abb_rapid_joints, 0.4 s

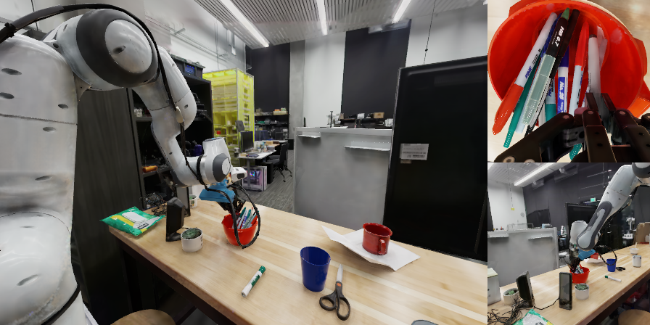R joints -17 10 19 -135 -22 159 14, 576 25 86, 26 -7 -96, -10 99 -10, 11. Camera -33 -427 473, 82 54 -21, 55 -84 -2
MoveAbsJ [-17.2,9.7,19.2,-134.7,-21.6,159.1,13.5], vmax, fine, tool0;
g_MoveTo 11.0;

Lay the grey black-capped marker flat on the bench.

MoveAbsJ [-17.8,6.7,22.1,-122.1,-8.9,133.5,4.1], vmax, fine, tool0;
g_MoveTo 0.3;
